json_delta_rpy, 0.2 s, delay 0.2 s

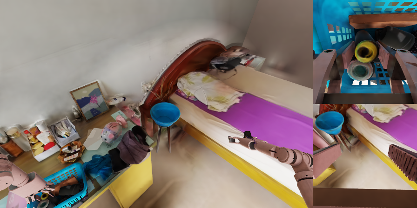R 577 -459 143, 73 0 -68, 0 -100 0, 81. L 295 517 93, 0 0 -100, 53 -85 0, 40. Base. Camera 58 -1 869, 75 0 -66, -1 -100 -1

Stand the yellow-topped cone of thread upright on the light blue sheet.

{"left": {"position": {"x": 0.4, "y": -1.0, "z": 6.2}, "rotation": {"roll": -0.1, "pitch": 0.2, "yaw": -0.1}, "grip": 0.00}}
